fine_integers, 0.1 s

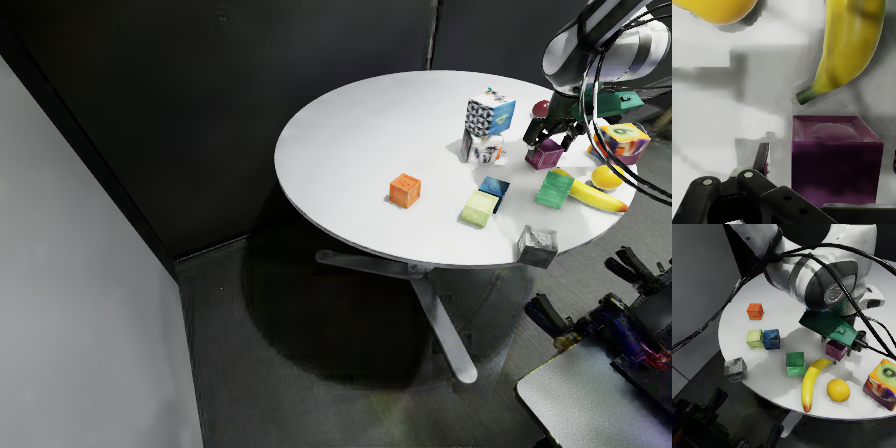R 564 -205 33, 0 0 -100, 24 97 0, 88. Camera 142 548 542, 66 -25 -71, -43 -90 -8
56362,-20476,3320,-3713,-31151,25,8794

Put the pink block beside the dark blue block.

56728,-20605,2679,-3703,-31179,6,8820
